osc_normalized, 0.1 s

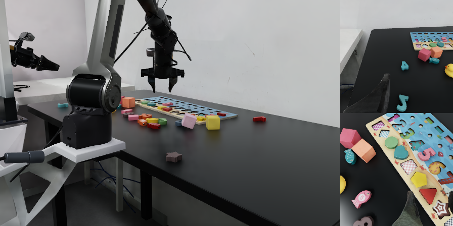R 421 -49 92, 38 44 -81, 75 -66 -1, 45. L 175 275 163, 94 -12 -33, -14 -99 -2, 100. Camera -338 -869 261, 68 70 -23, 72 -70 0

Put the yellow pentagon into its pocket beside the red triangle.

done
